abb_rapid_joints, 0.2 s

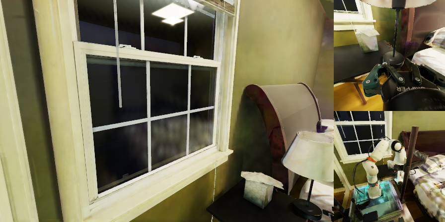R joints -75 43 -14 -138 118 99 5, 202 -458 79, 87 -40 -30, -42 -91 0, 57. Camera 218 551 684, 74 -65 -20, -66 -75 1
MoveAbsJ [-74.7,42.7,-13.5,-138.3,118.5,99.2,4.5], vmax, fine, tool0;
g_MoveTo 56.6;

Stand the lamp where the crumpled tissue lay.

MoveAbsJ [-72.2,44.1,-11.0,-135.2,122.6,102.2,5.7], vmax, fine, tool0;
g_MoveTo 56.8;
